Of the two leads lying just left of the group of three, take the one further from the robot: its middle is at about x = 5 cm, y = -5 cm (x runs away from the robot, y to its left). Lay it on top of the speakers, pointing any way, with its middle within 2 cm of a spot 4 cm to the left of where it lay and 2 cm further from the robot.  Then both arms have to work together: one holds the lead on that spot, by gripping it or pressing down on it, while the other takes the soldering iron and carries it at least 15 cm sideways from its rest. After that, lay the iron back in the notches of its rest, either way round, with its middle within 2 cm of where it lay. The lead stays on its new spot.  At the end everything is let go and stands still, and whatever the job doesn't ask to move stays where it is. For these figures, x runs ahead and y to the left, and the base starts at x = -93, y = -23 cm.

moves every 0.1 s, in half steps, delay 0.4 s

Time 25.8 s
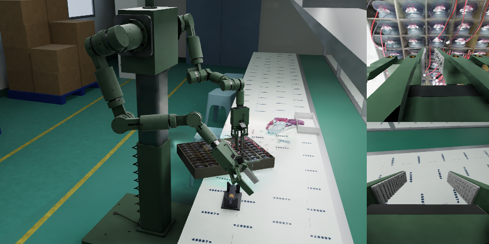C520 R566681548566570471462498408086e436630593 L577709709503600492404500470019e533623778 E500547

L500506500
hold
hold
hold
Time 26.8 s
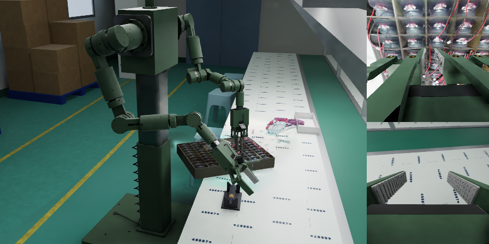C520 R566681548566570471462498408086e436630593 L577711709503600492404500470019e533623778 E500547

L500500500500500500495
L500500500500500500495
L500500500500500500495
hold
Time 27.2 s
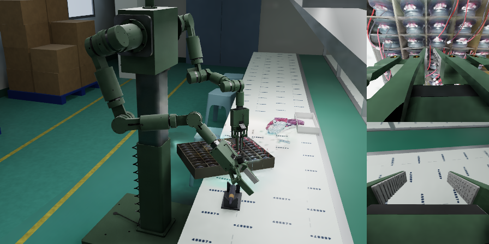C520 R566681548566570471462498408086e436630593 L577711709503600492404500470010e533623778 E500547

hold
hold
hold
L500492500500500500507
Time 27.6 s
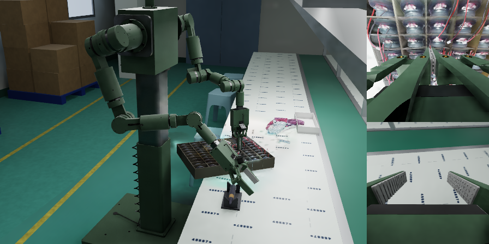C520 R566681548566570471462498408086e436630593 L577711709503600492404500470001e533623778 E500547

L500482500
L508480505
L515482511
L512488508
L505496502
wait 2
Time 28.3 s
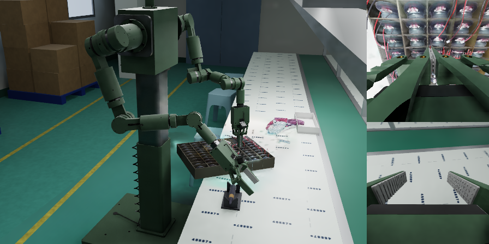C520 R566681548566570471462498408086e436630593 L578707710502600492404500470001e533623778 E500547

hold
L507502506503500501500
L512502510505498502500
L514502510504498500500
L514502510504500500500
L512502510
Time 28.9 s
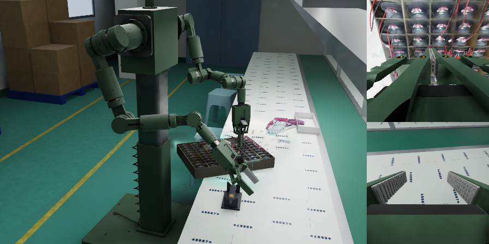C520 R566681548566570471462498408086e436630593 L579706711502600493404500470001e534622778 E500547

L511500507503500501500
L509502507504500500500
L511500507
L508502505503500501500
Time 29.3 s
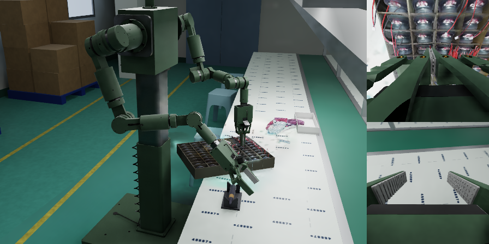C520 R566681548566570471462498408086e436630593 L582707713501600496405500470001e537621777 E500547

L506504504
L506502504
L506502504503500501500
L503502503
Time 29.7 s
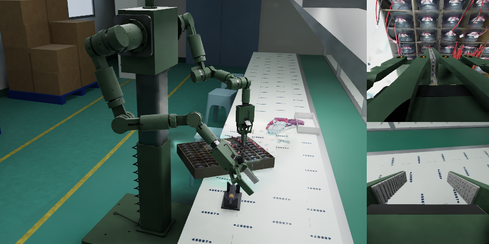C520 R566681548566570471462498408086e437630593 L584707715501600499405500470001e539619776 E500547

L503502501
L503506501
L503506501
L500504500
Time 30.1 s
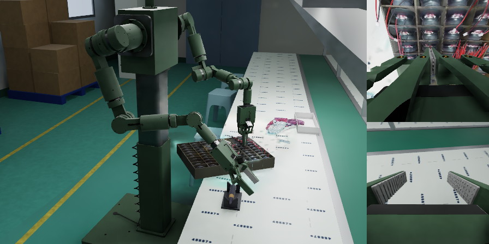C520 R566681548566570471462498408086e437630593 L585708716500600500405500470001e540618775 E500547

L500504500
L501504502
L501504502
L500506500
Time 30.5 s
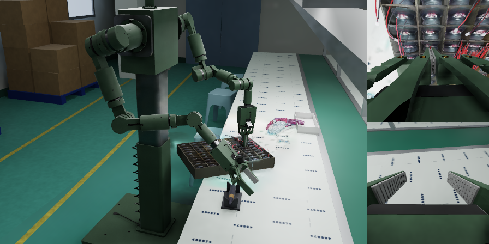C520 R566681548566570471462498408086e437630593 L585709716500600500405500470001e540618775 E500547

L500506500
L500504500
L500504500
L500504500
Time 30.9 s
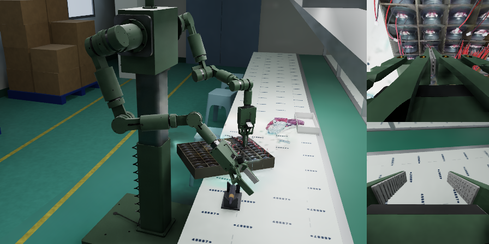C520 R566681548566570471462498408086e437630593 L586709716500600500405500470001e540618775 E500547

L500504500
hold
hold
hold
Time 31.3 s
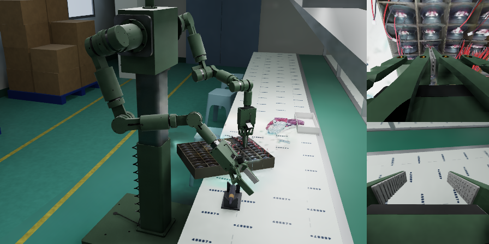C520 R566681548566570471462498408086e437630593 L586710716500600500405500470001e540618775 E500547

hold
R500502504502502499500e501502504
R499506513512510498500e504502516
R495512527522520496500e509504529
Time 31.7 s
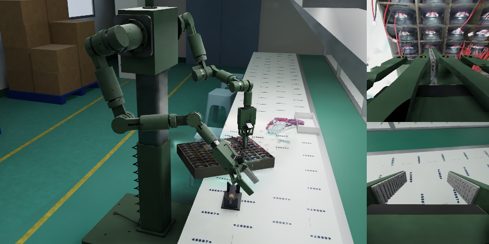C520 R566681548566570471462498408086e437631593 L586711716500600500405500470001e540618775 E500547

R492518541532528494500e512506543
R488526554541534495500e514506554
R484530564545540496500e516504565
R481532574550544496500e516502571
R475538586553548499500e517498577
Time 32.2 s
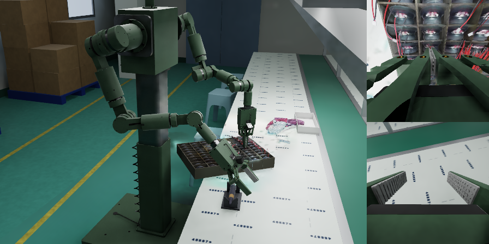C520 R565683552564572473451510413086e438631598 L586711716500600500405500470001e540618775 E500547

R471538592552548502500e515494578
R469538598553548504500e514490576
R466536601552548506500e513486572
R464532597546544508500e509484567
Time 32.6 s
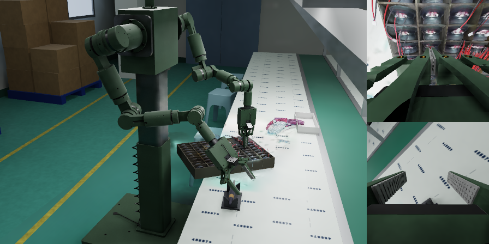C520 R561690566558579480428539443086e441632612 L586711716500600500405500470001e540618775 E500547

R467526587540536508500e508484559
R472520577533530509500e506484549
R479514557524524508500e505488535
R489508532512512504500e501494519
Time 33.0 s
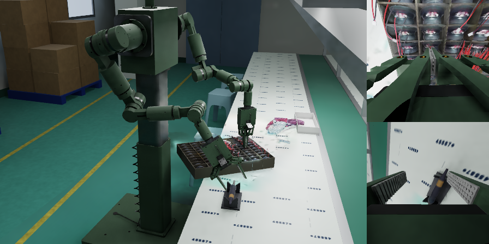C520 R554698587550586492413549492086e443629628 L586711716500600500405500470001e540618775 E500547

R496502512e498498507
hold
hold
hold
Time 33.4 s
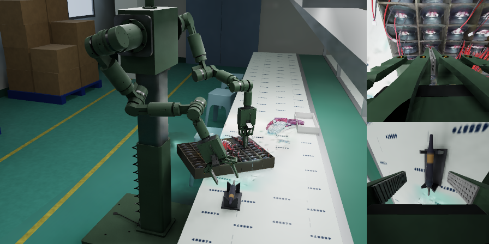C520 R548702601544590502412543520086e444626637 L586711716500600500405500470001e540618775 E500547

hold
R509520501e506502493
R529564504e516504481
R537592507e524504472
R522572507e519502476
R507530502e507502489
R502506499
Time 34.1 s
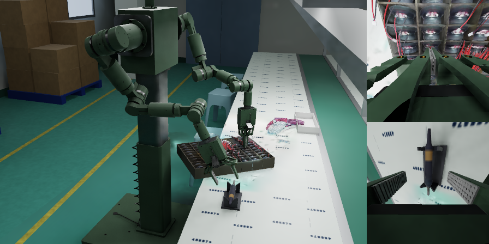C520 R550706603544590502412542521086e445626637 L586711716500600500405500470001e540618775 E500547

hold
hold
hold
R500500500500500500460
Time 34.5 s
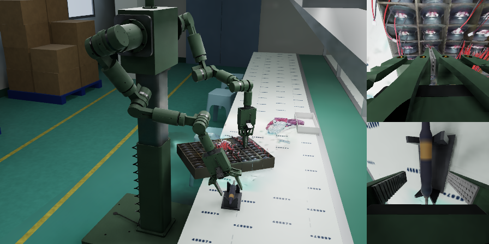C520 R554718604544590502412542521086e448627633 L586711716500600500405500470001e540618775 E500547

R500500500500500500460
R500500500500500500460
R500500500500500500460
R500500500500500500475
R500500500500500500488
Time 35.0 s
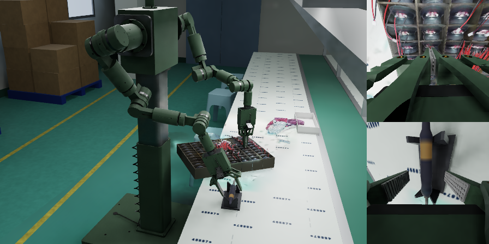C520 R554718604544590502412542521067e448627633 L586711716500600500405500470001e540618775 E500547

R500500500500500500488
R500500500500500500488
hold
hold
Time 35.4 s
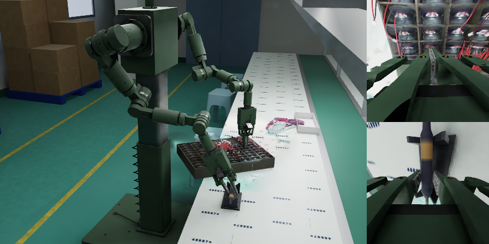C520 R554718604544590502412542521025e448627633 L586711716500600500405500470001e540618775 E500547

R500488500
R500476500
R500474500
R500476500
R501476502e491506486
R501474502e491508482
R499474496
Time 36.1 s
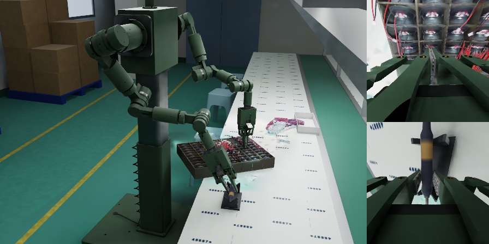C520 R554714603544590502412542521025e448627634 L586711716500600500405500470001e540618775 E500547

R501476497
R503488501
hold
Re496504491
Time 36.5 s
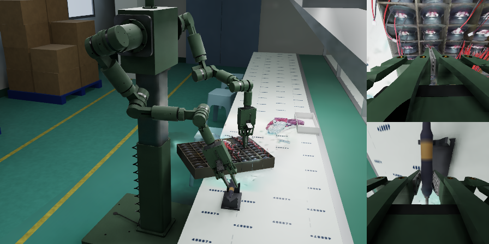C520 R554709604544590502412542521025e447627633 L586711716500600500405500470001e540618775 E500547

Re496504491
hold
hold
hold
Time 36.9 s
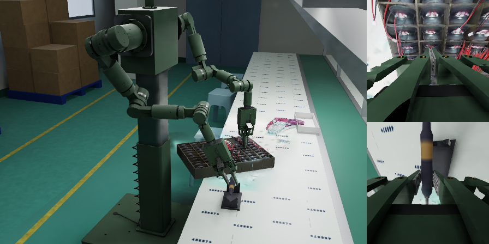C520 R554706604544590502412542521025e447627633 L586711716500600500405500470001e540618775 E500547

hold
hold
hold
hold
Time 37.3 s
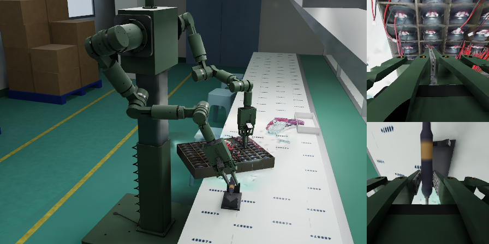C520 R554706604544590502412542521025e447627632 L586711716500600500405500470001e540618775 E500547

R483500444501512502490e497506486
R441492328501540502490e489516455
R408476252500558500490e482520436
R419472304497546499490e486514447
R467484418497518499490e492506479
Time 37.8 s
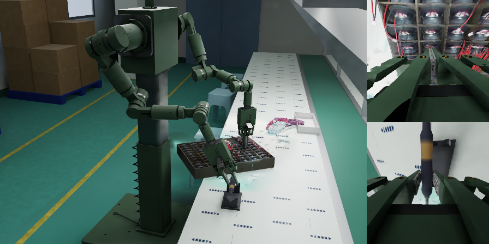C520 R553706601543590502412542523025e446628630 L586711716500600500405500470001e540618775 E500547

R495498487
hold
hold
hold
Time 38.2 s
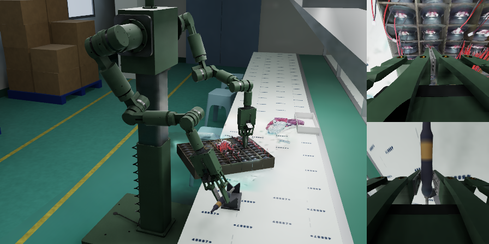C520 R538702562542590488424542550025e444631621 L586711716500600500405500470001e540618775 E500547

R538514584500480500490e505494524
R600530746500442500490e516482569
R597524776502436499490e518476575
R540506632502470499490e509488535
R504500522
hold
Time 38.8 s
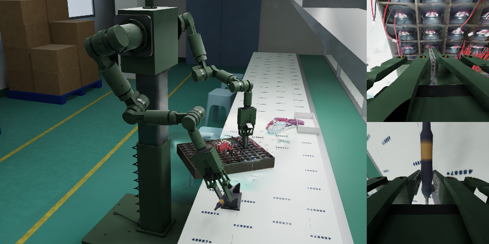C520 R545704577543590493418542539025e444630624 L586711716500600500405500470001e540618775 E500547

hold
hold
R500510500
R500518500
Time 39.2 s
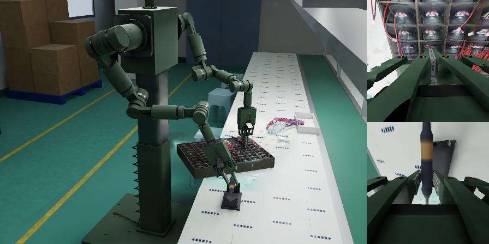C520 R554706603544590503412542521025e446627632 L586711716500600500405500470001e540618775 E500547

R500518500
R500516500
R500516500e493506481
R499514498e492508479
R497510497
R500510500
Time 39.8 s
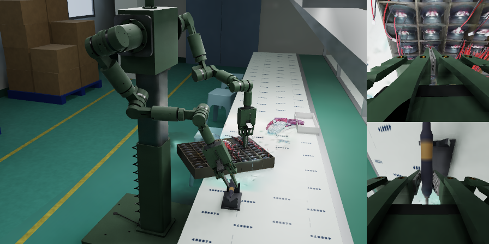C520 R554709603544590503412542521025e446628631 L586711716500600500405500470001e540618775 E500547

R500510500
R500508500
R500508500
R500508500
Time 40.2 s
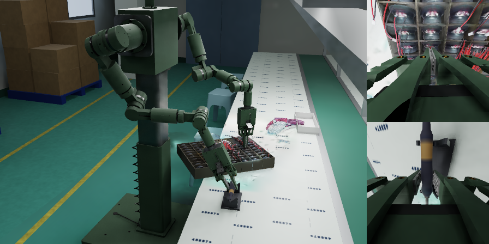C520 R554712603544590503412542521025e445629629 L586711716500600500405500470001e540618775 E500547

R500508500e496504484
R500506500e496504484
R499506498
R500506500
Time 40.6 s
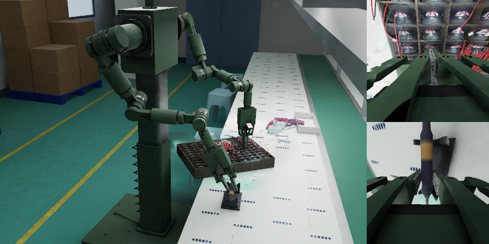C520 R554714603544590503412542521025e445629628 L586711716500600500405500470001e540618775 E500547

R500506500
R500504500
R500504500
R500506500
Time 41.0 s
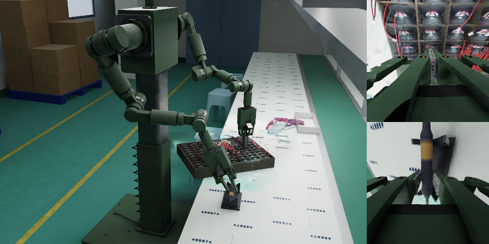C520 R554715603544590503412542521025e445629626 L586711716500600500405500470001e540618775 E500547

R499506498
R499504498
R500504500
R500504500
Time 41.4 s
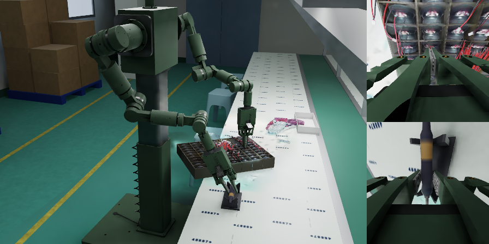C520 R554716603544590503412542521025e445629626 L586711716500600500405500470001e540618775 E500547

R500504500
hold
hold
hold
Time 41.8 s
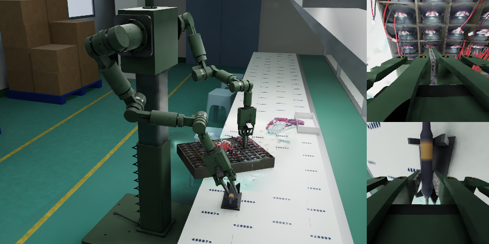C520 R554717603544590503412542521025e445629626 L586711716500600500405500470001e540618775 E500547

hold
R500500500500500500537 L500500500500500500536
R500500500500500500537 L500498500500500500536
R500500500500500500531 L500496500500500500527
R500500500500500500511 L500496500500500500509
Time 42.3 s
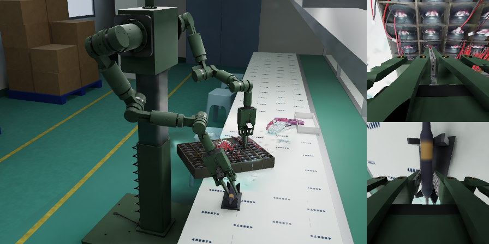C520 R554717603544590503412542521025e445629626 L586711716500600500405500470001e540618775 E500547

R500488500 L500486500
R500476500 L500476500
R502474499 L501474497
R502474499 L501474497
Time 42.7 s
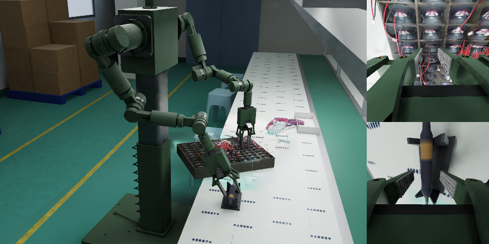C520 R554717603544590503412542521060e445629626 L585710716500600500405500470035e540618775 E500547

R501474502 L502472499
R501474502 L502474499
R500472500 L502474499
R500472500 L502474499
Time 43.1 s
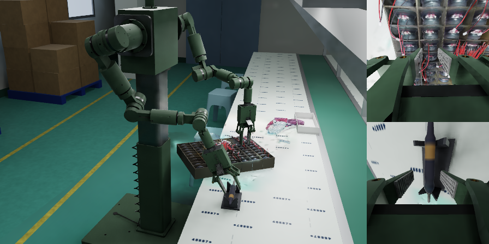C520 R554713603544590503412542521060e445629627 L585706716500600501405500470035e540618775 E500547

R501474502e498502490 L502474499
R503474501e499502487 L502472499
R499486498 L501484497
R500496500
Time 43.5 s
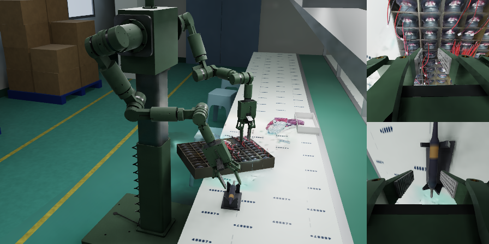C520 R554707603544590503412542521060e445629627 L585700716500600501405500470035e541617775 E500547

hold
hold
hold
hold
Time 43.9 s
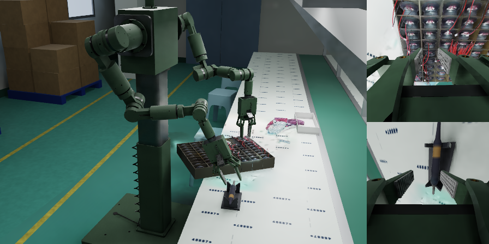C520 R554703603544590503412542521060e445629626 L585696716500600500405500470035e541617775 E500547

hold
hold
hold
hold
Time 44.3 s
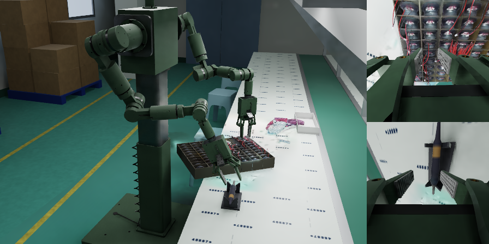C520 R554703603544590503412542521060e445629626 L585696716500600500405500470035e541617775 E500547

hold
hold
hold
hold
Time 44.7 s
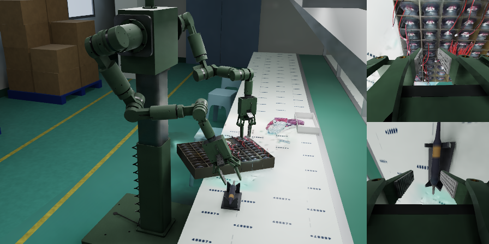C520 R554703603544590503412542521060e445629626 L586696716500600500405500470035e542617775 E500547

hold
hold
hold
hold
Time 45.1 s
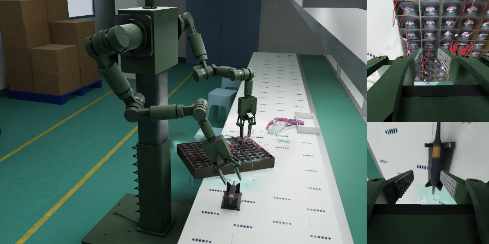C520 R554703603544590503412542521060e445629626 L586696716500600500405500470035e542617775 E500547

done
